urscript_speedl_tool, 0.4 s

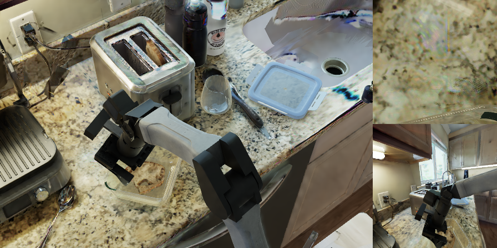R -131 1006 682, -36 91 18, 46 0 89, 74. Camera 1025, 0 77 64, 100 0 0

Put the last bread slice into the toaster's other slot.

speedl(in_tool([0.001, 0.000, 0.001, 0.00, 0.01, 0.01]), a=5)
rq_move(28)
